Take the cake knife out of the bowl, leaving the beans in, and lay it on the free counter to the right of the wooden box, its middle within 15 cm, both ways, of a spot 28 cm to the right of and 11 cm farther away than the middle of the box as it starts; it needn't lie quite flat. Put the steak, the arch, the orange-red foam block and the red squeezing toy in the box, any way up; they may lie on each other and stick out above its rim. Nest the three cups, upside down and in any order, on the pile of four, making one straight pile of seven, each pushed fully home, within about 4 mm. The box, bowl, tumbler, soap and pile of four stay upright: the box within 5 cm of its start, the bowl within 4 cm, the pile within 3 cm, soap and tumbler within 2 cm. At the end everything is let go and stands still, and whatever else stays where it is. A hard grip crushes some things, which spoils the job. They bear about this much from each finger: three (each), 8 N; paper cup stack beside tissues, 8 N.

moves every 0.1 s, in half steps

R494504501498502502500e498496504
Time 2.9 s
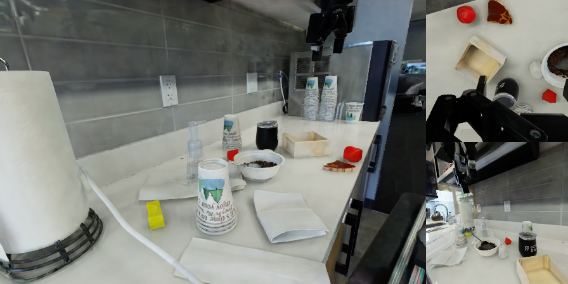C517 R573495392508596526417521448087e645441283

R476514498495508507500e494486517
R447530497487516513500e488470537
R413548495480528522500e478452563
R381566492471538527500e465438590
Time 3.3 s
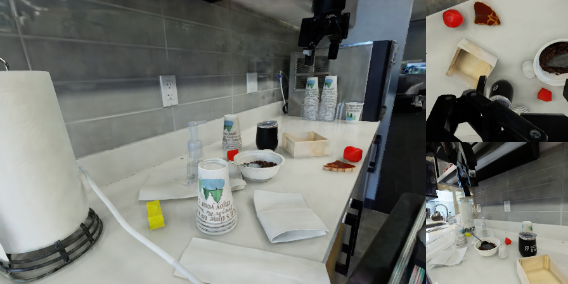C517 R569498391505597522414515452087e644439285

R360582490463550530500e451426614
R348592487457562529500e435422631
R342598486452572525500e420426643
R341604482448578519500e405434649
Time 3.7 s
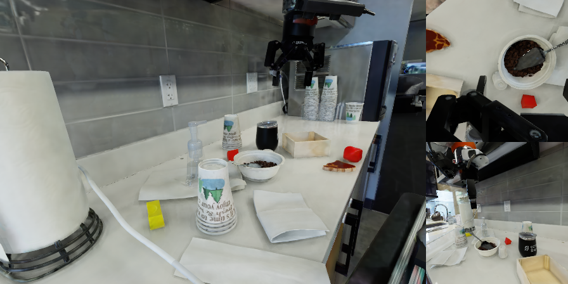C517 R547513387492600501402492481087e636429302

R347608482447582511500e393444648
R357612482448584505500e386458642
R372612483451584497500e385472632
R390606485457578492500e389486616
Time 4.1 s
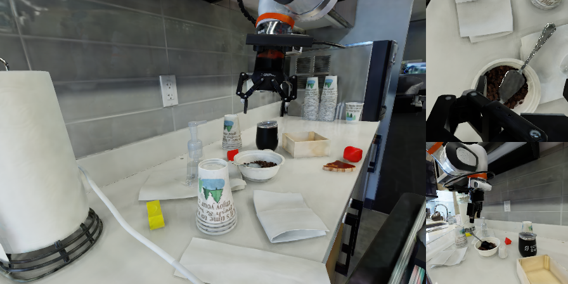C517 R528531382485597481404490524087e622423320

R408594489465570492500e399496597
R427574493473558491500e417502575
R446548500481542494500e441504550
R462522504490526497500e465504530
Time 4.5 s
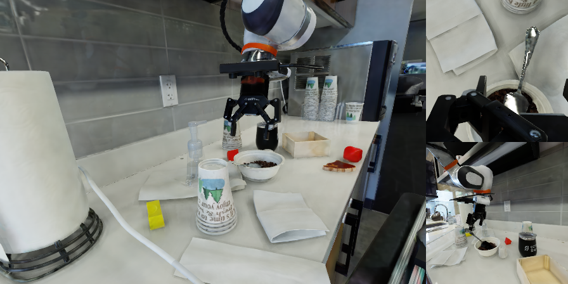C517 R520543380484595472412499548087e611422330

R475502507494516501500
R481492506496510502500
R484490504498508502500
R486490503498506502500
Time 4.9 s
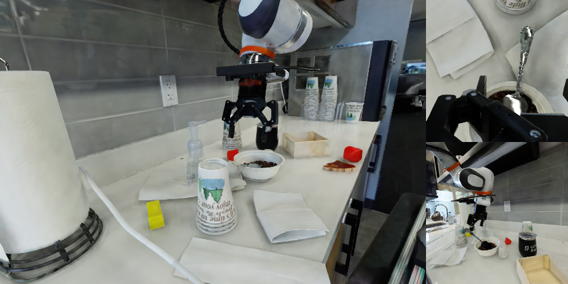C517 R518544380483594471415500552087e609423332

R486492501
R488494501
R492496501
hold
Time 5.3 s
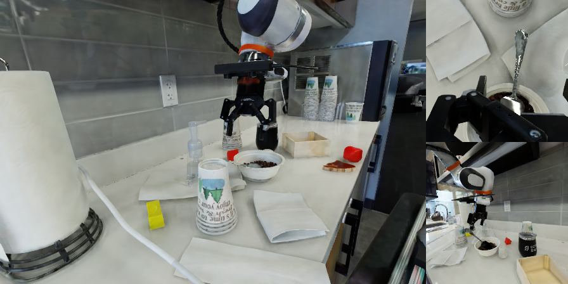C517 R517543381481594471416500554087e609423332

hold
hold
hold
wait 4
R500522498500500500460
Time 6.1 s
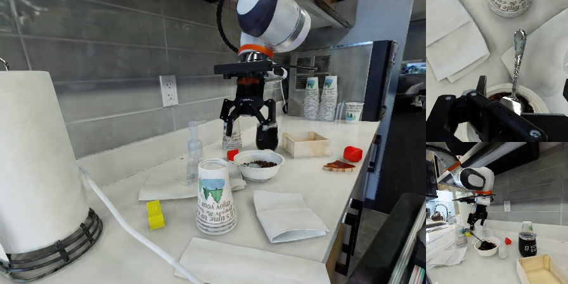C517 R517543381482594471416500554087e608423333

R498544496500502500460
R496564496500504500460
R499578494502504500461
R504578496502500500470
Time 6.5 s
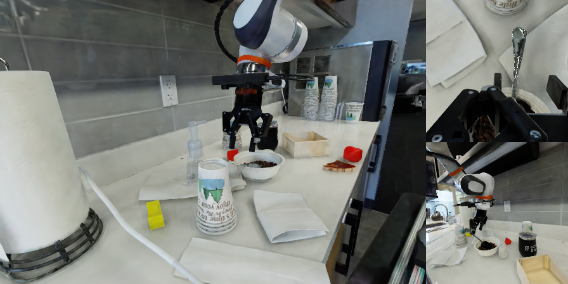C517 R515551380481594471418501557052e605424335

R506572495502498500480
R506556497502496502489
R506544497
R506528497502494504500
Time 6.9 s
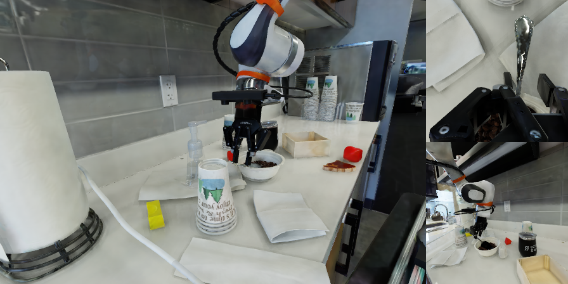C517 R515559380482594471418502558036e600425339

R506514495502494504500
R506508495502496504464
R506504495502496504464
R506504495502496502467
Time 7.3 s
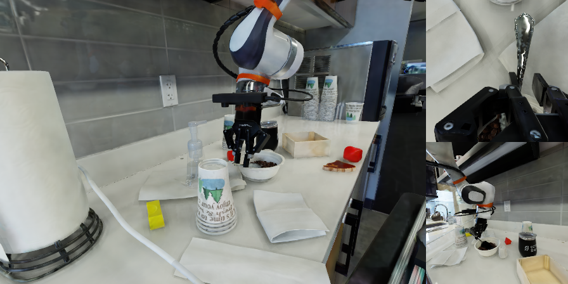C517 R515560380481594471418502558024e599425339

R508504495504494502477
R508504495502496502486
R506502495502496502492
R506490497502498502493
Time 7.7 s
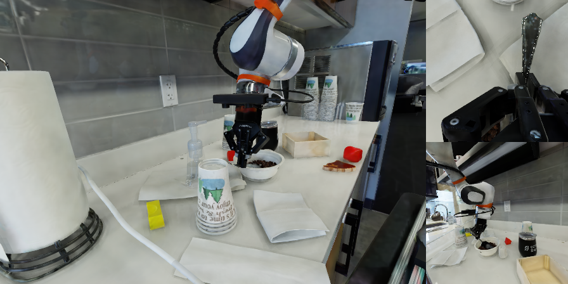C517 R515560380481594471417501556008e599425339

R506476497502500500493
R506454499
R506434499
R508406497
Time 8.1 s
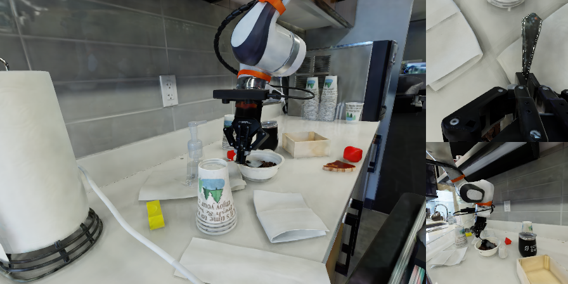C517 R514556380479594472417498555008e602424337

R512382497
R521366508
R528356517497502494493
R551370545497504494493
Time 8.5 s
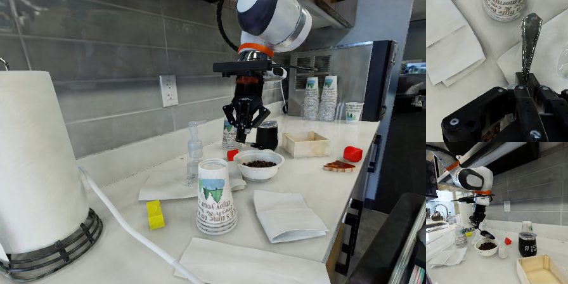C517 R515540380478593472416497554008e610423331

R569386567499504492493
R585402586499504492493
R590412591497504492493
R567436565497502492493
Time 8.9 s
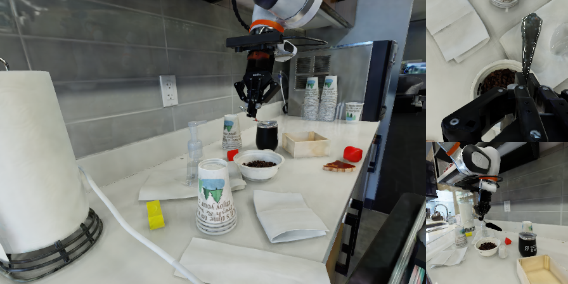C517 R525526391478593472417497556008e617422328

R544458540497500492493
R526478517499498492493
R517486506499498492493
R517488506499498492493
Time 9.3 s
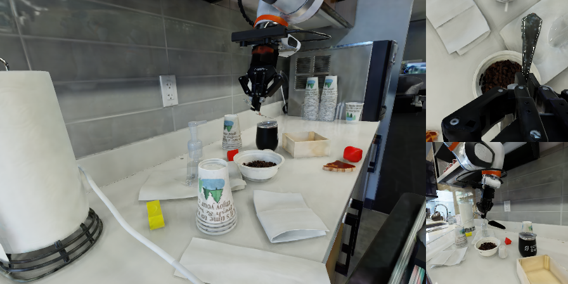C517 R528524394478593472417497556008e618422327

R517488506499498492493
R513488507499500492493
R509490507
R505494506
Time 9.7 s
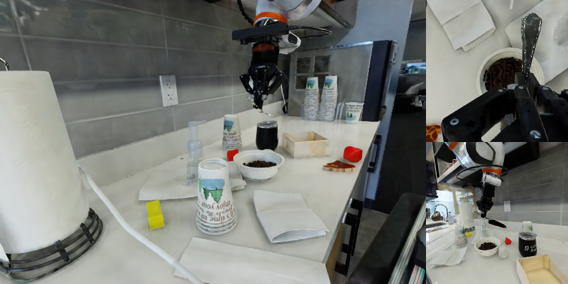C517 R529522395481594472416499555008e618422327

R502500504
hold
R498504500
R498504500
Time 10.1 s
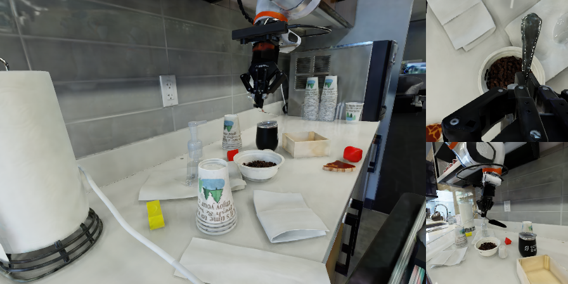C517 R530522395481594472417500556008e618422328

R498504500
hold
hold
hold
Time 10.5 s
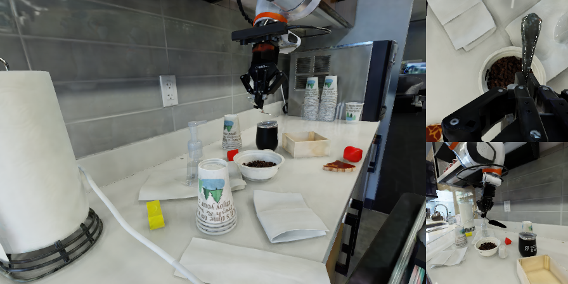C517 R530522395481594472417501556008e617422328

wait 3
R502504520e493500507
R519514570508504499493e476500523
R547532646516508494493e455504549
R585554724523512492493e434510585
R569548684517508492493e443510576
